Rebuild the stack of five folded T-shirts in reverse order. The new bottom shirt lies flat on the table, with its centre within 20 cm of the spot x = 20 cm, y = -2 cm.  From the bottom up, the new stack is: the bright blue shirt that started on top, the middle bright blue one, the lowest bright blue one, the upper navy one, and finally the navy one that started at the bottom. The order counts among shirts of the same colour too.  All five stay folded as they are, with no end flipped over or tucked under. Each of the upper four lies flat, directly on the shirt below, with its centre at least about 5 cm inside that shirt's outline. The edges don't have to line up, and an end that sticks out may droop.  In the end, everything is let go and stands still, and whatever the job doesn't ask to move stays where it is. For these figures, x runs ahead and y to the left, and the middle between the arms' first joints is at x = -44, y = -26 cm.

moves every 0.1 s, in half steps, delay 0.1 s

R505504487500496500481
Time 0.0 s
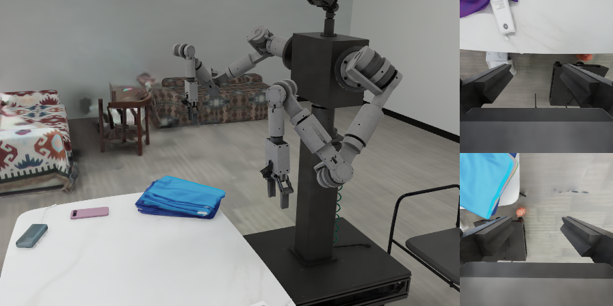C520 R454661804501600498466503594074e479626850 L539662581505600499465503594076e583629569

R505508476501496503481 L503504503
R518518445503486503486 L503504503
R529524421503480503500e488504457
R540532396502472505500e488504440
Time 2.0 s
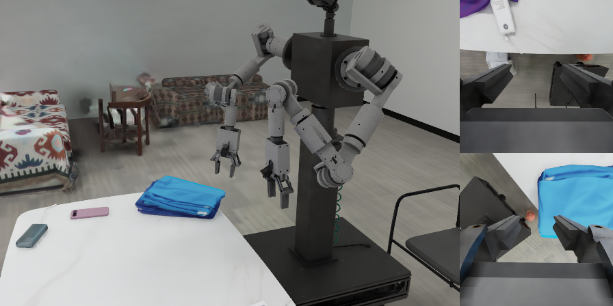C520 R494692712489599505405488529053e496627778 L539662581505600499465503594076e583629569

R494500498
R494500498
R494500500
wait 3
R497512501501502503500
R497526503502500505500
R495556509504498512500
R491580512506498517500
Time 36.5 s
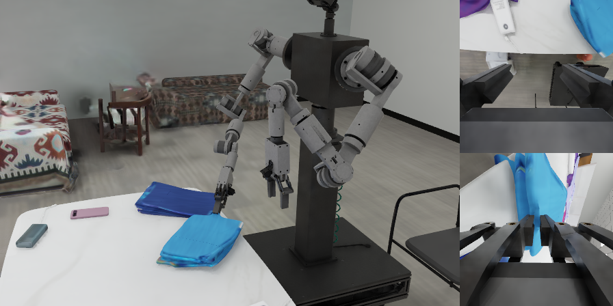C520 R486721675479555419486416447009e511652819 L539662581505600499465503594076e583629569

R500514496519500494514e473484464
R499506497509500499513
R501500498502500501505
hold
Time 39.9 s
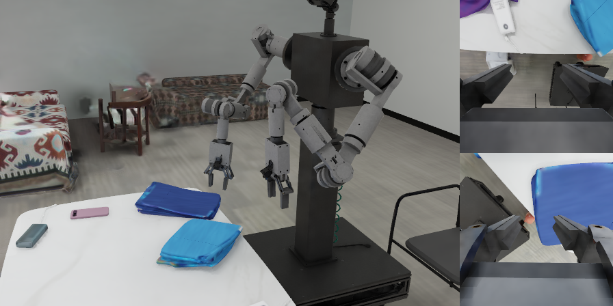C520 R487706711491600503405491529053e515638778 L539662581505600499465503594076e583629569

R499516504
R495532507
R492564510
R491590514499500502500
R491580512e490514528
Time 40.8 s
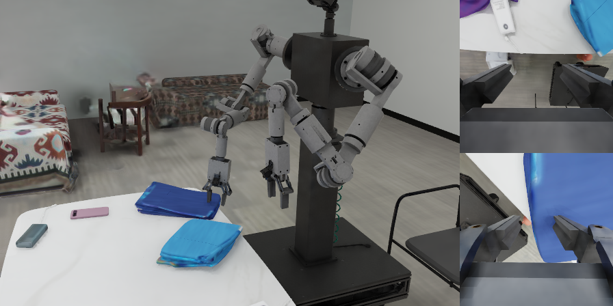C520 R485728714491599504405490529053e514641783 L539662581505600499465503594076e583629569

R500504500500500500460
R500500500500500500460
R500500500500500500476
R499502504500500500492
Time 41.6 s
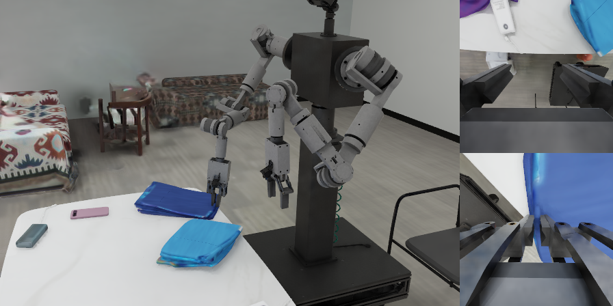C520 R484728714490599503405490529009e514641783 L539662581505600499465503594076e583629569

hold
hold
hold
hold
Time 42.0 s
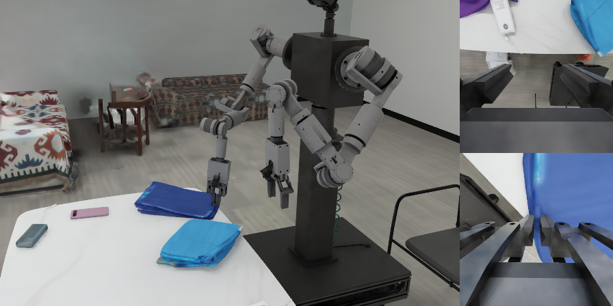C520 R484728714490599503405490529009e514641783 L539662581505600499465503594076e583629569

hold
hold
R497488501501500503492
R493474502502500505492
R481442506503500510492
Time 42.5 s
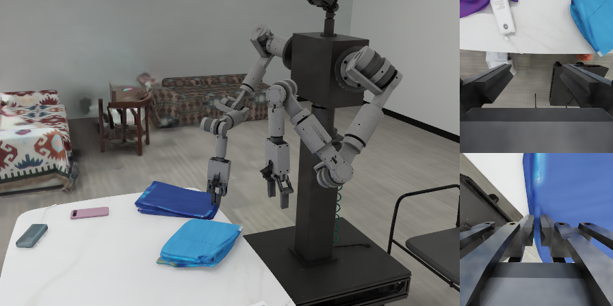C520 R484727714490599503405489529009e514641783 L539662581505600499465503594076e583629569

R471416509505500515492
R450396516506500519492
R433384520506500524492e444472496
R414388526507500522492e432466499
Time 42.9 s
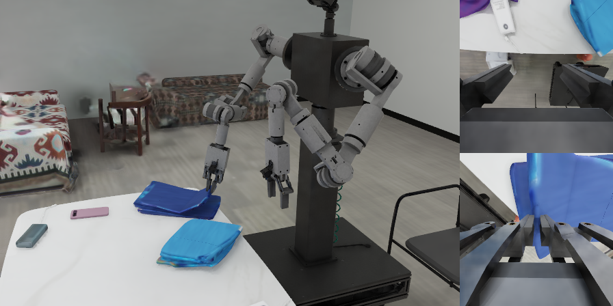C520 R476709717478597507407477529009e510638782 L539662581505600499465503594076e583629569

R402396528508498520492
R399400531506500519492
R401402532505500521492
R404398531507500522492
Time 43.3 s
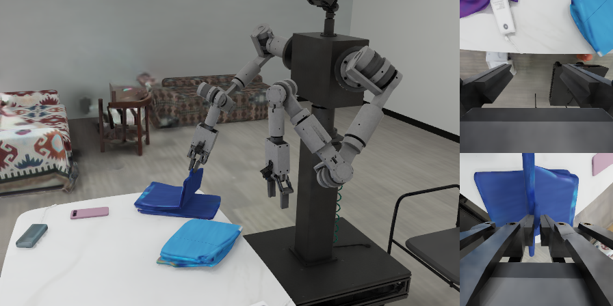C520 R457687723464593512411462527009e497631782 L539662581505600499465503594076e583629569

R407394528507500522492
R421382522507500522492
R436374519507500522492
R457364514506500524492e479454471
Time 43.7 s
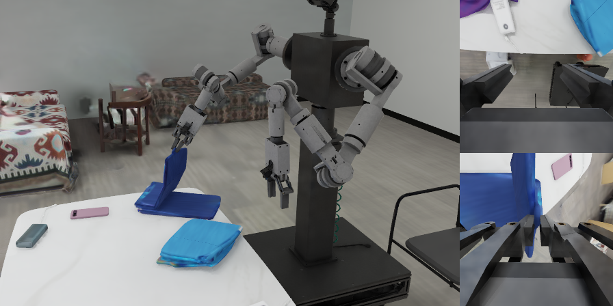C520 R439664729450585516419447525009e487621781 L539662581505600499465503594076e583629569

R471360509506500525492e490454464
R484376503505502521492
R489392502506500519492
R494426500504500512492
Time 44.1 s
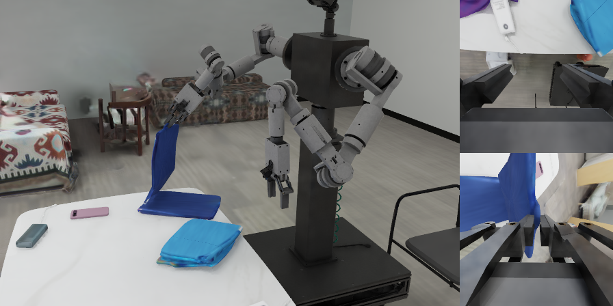C520 R433638731437575520429434522009e483612776 L539662581505600499465503594076e583629569

R496456499502500507492e524500475
R498480499
R500494500
hold
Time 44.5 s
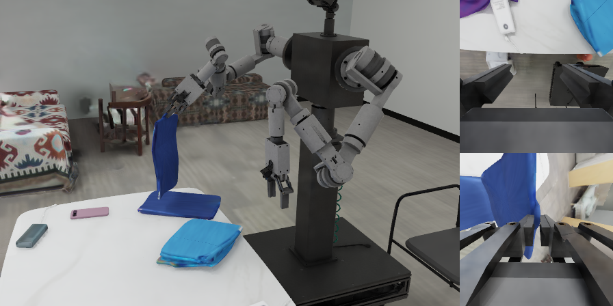C520 R432629731433571521432430520009e485610772 L539662581505600499465503594076e583629569

hold
hold
hold
hold
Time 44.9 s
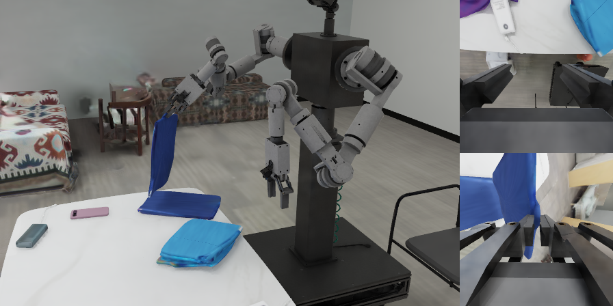C520 R432629731433571521432430520009e485610772 L539662581505600499465503594076e583629569

hold
hold
hold
hold
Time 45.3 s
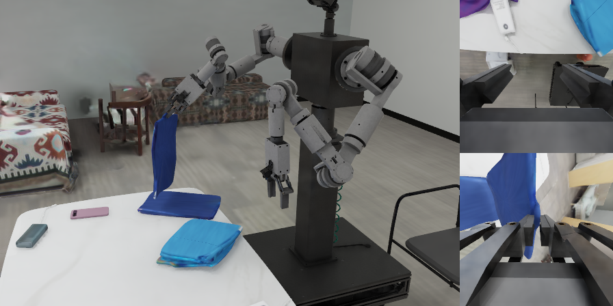C520 R432629731433571521432430520009e485610771 L539662581505600499465503594076e583629569

R503498491499498502492
R504496482501494503492
R509494465502486507492
R512492449503478510492e538524484
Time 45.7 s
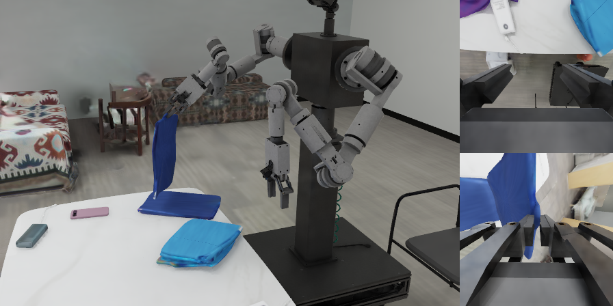C520 R433628729432570520432429518009e487611771 L539662581505600499465503594076e583629569

R520488428501470513492e546530480
R525488413501466515492
R529484391501456520492
R533480376500448523492
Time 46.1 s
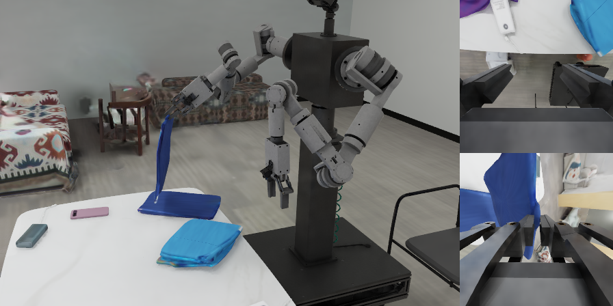C520 R437626712422562503438422501009e493616769 L539662581505600499465503594076e583629569

R536480368495444526492e525538513
R536480366493444525492e520540520
R536480366491446524492
R536480366489444524492
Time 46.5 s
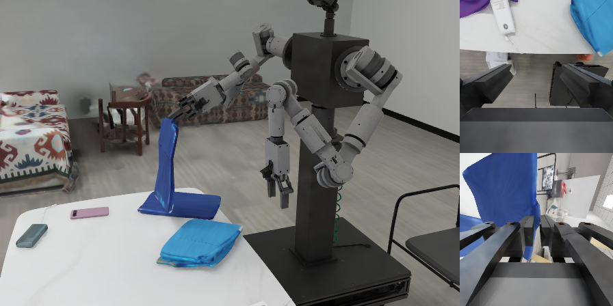C520 R444621684418546468457411482009e497622772 L539662581505600499465503594076e583629569

R534480366489446519492
R532482367487448517492e492516529
R533482365487452512492e496508516
R534488366488456509492
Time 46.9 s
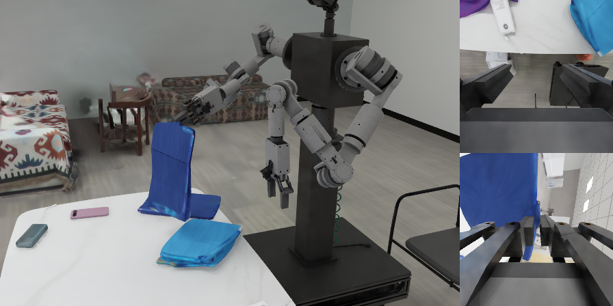C520 R452617654432531433478405478009e494624777 L539662581505600499465503594076e583629569

R535488364491458507492
R533486363492460505492
R530488371493464502492e502458454
R530486377496468500492e510452444
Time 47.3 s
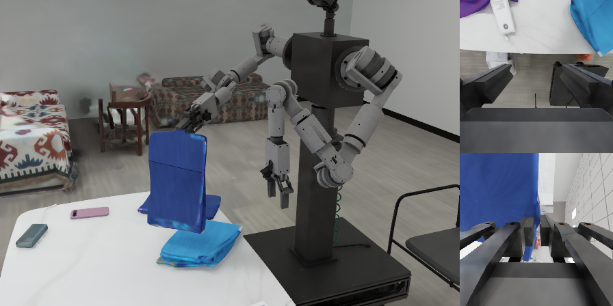C520 R458616626454524415490403478009e491619773 L539662581505600499465503594076e583629569

R534496385494470498492
R529498391494472500492
R520546433493484495492
R519588460494490493492e541506477
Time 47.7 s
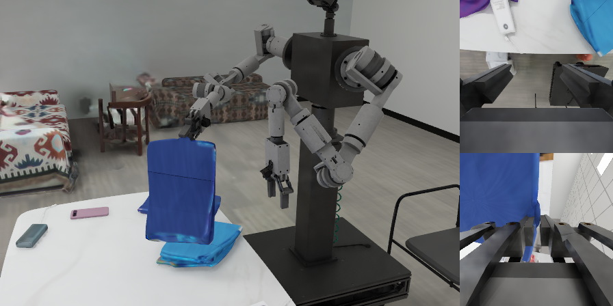C520 R463616604472521406497402479009e497613762 L539662581505600499465503594076e583629569

R510606508494498498492
R511604540489502496492
R515608557489500500492
R512604566489500502492
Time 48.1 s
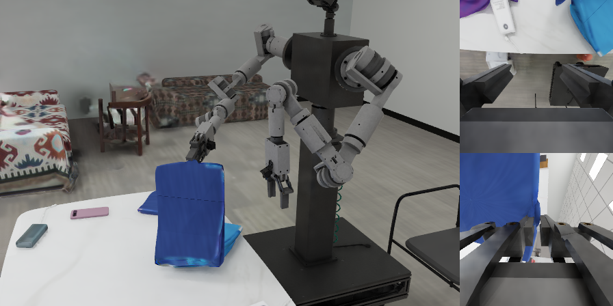C520 R468637606475515404496401485009e501620766 L539662581505600499465503594076e583629569

R520590580490500503492
R522578591492500504492
R523570600491500501492
R522566602491500501492
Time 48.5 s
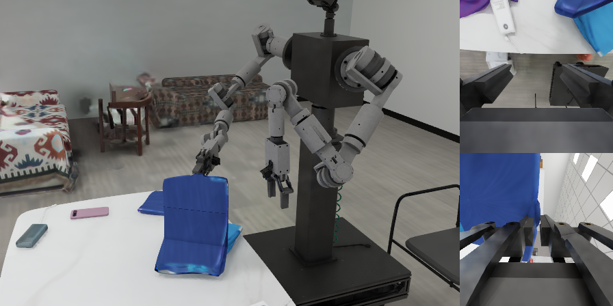C520 R472654623475508403498400493009e498632782 L539662581505600499465503594076e583629569

R524566603493502502492e524562596
R525566601495502502492e531556595
R524574598
R521578593
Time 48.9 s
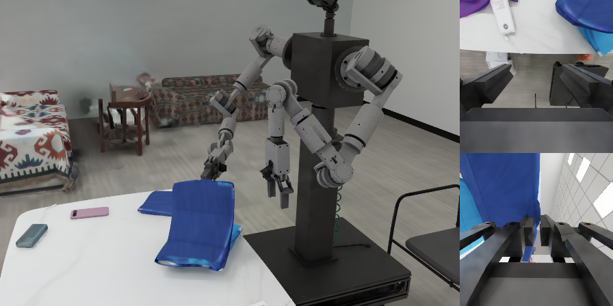C520 R477668644474503403499400497009e502644801 L539662581505600499465503594076e583629569

R521582587505500498492
R522588585507500498492e530528570
R520586584507500498492e535526566
R521588582509500499492
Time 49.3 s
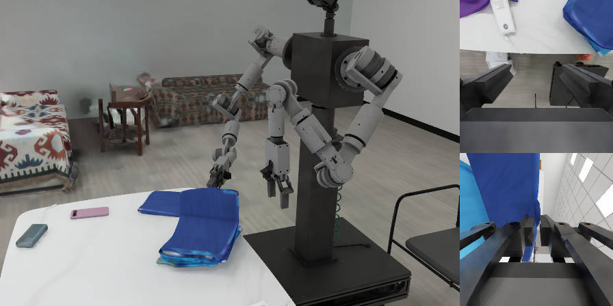C520 R482685662475506403498400494009e505649816 L539662581505600499465503594076e583629569

R520594573518500496492
R516598566529500491492
R509596544548500486492
R507600526562500482492e556518505
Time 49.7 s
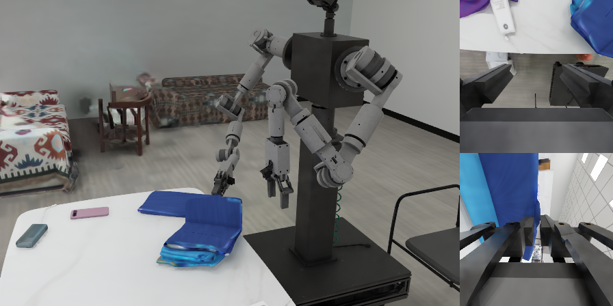C520 R485703675475522406495402478009e510652826 L539662581505600499465503594076e583629569

R505572515556500482492
R500550504547500488492
R502530501533500491514
R501516498521500495514
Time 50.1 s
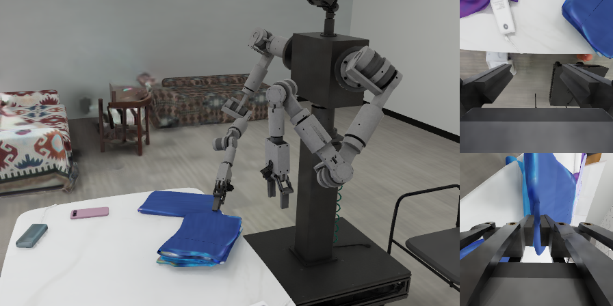C520 R486719679480559422485420442009e519654822 L539662581505600499465503594076e583629569

R499508497510500497513
R501502498503500499505
hold
hold
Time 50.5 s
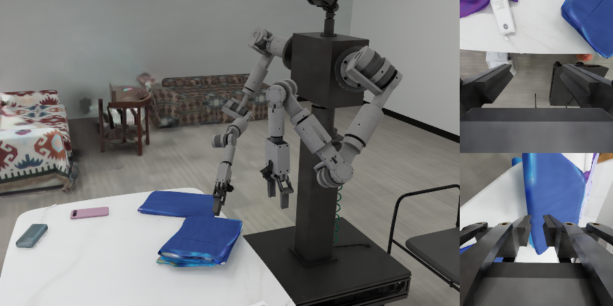C520 R486720679481565426484424437020e520654818 L539662581505600499465503594076e583629569

hold
R501490509505502498500
R505478517510506497500
R508460535519516494511
R513448552529524491511
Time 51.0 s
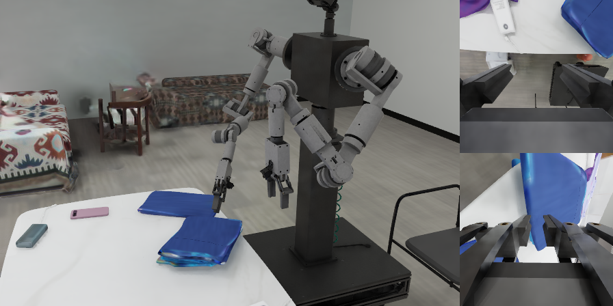C520 R486717682480569431479428434022e522654815 L539662581505600499465503594076e583629569

R511452557533544486517
R508462560534562483512
R509476557528568481517
R506486553525572479512e509470407
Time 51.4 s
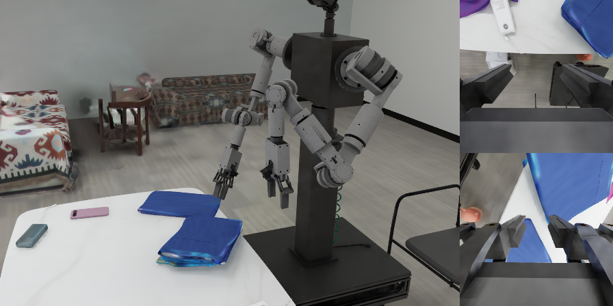C520 R488709694469586459447448433039e533653801 L539662581505600499465503594076e583629569

R503494550521572478514e479464418
R496494545517572476509
R498500546512574474506
R499502542507574475500e466468453
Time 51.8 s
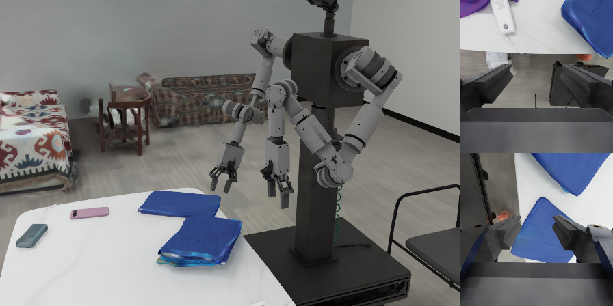C520 R488708706471595489410469468053e533646785 L539662581505600499465503594076e583629569

R499504538505564476500e451478478
R495502532501552479500
R496502522499536487500
R499502515498522493500
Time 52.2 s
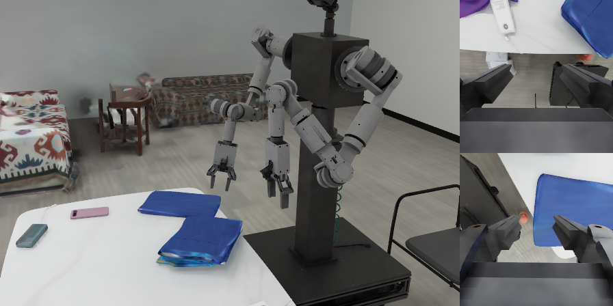C520 R489708712485599502402485510053e528642779 L539662581505600499465503594076e583629569

R500502506499510497500e474500507
Re474500507
hold
hold
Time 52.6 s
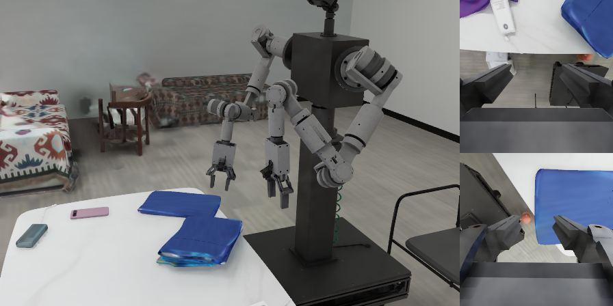C520 R489709714487599502402487517053e525642780 L539662581505600499465503594076e583629569

hold
hold
hold
R499516504
R496532505
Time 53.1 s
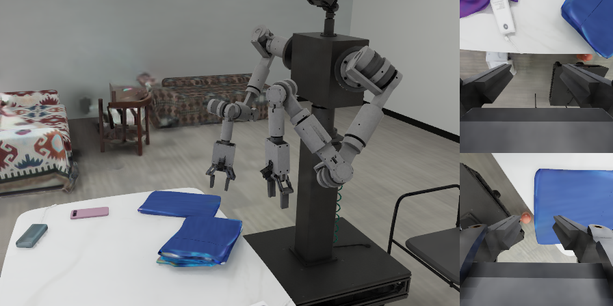C520 R488709714487599502402487517053e525642780 L539662581505600499465503594076e583629569

R492564510503498499500e482508521
R491590514e477510528
R490578511
R493558506
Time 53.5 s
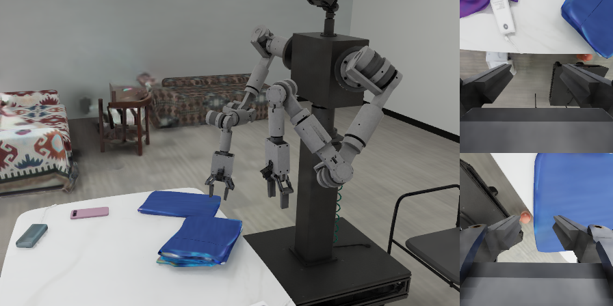C520 R487723716487599503402487516053e522643783 L539662581505600499465503594076e583629569

R495538502
R496528500e484500509
R498514499500500500460e483500506
R497504501500500500460
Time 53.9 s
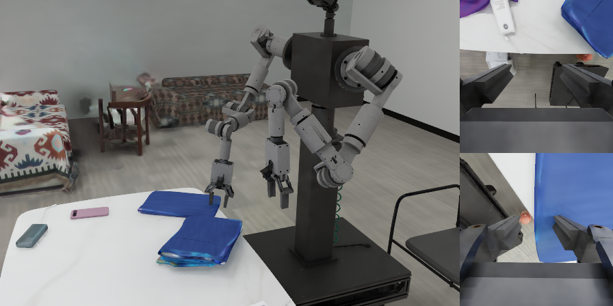C520 R487731717488599504402487516049e521644785 L539662581505600499465503594076e583629569

R500500500500500500460
R500500500500500500476
R499500504500500500492
R497498503500500500492
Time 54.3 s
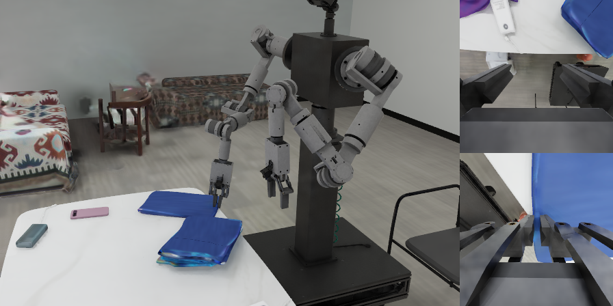C520 R486731716487599503402487517009e520644785 L539662581505600499465503594076e583629569

R500498500500500500492
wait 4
R496486500499500502492
R491474501500500504492
R482444504502500511492
